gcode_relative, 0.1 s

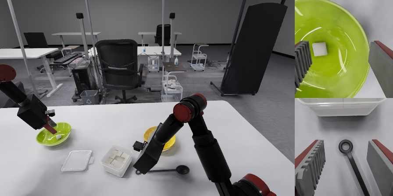R 431 31 75, 17 40 -90, 92 -40 0, 36. L 588 437 99, 16 -27 -95, -85 -52 1, 47. Base. Camera 100 2 541, 86 0 -50, 0 -100 0

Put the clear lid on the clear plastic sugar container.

T1 G91 G1 X0.0 Y0.0 Z0.0 A0.0 B0.0 C0.0 S36.3
T2 G91 G1 X-1.4 Y-0.6 Z-2.0 A0.2 B-0.1 C-0.9 S48.4
